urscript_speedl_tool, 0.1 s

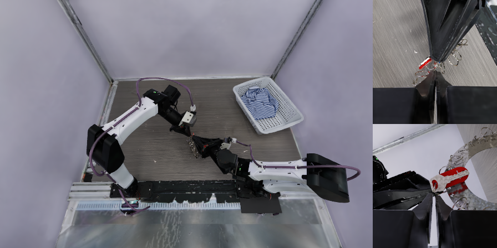R 25 673 309, -50 17 85, -19 94 -30, 6. L -6 667 327, 73 58 -37, -44 -2 -90, 2. Camera 856, -2 87 49, 100 3 0

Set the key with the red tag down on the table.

speedl(in_tool([0.000, 0.000, 0.000, 0.00, 0.00, 0.00]), a=5) # right
rq_move(244) # right
speedl(in_tool([0.000, 0.000, 0.000, 0.00, 0.00, 0.00]), a=5) # left
rq_move(255) # left
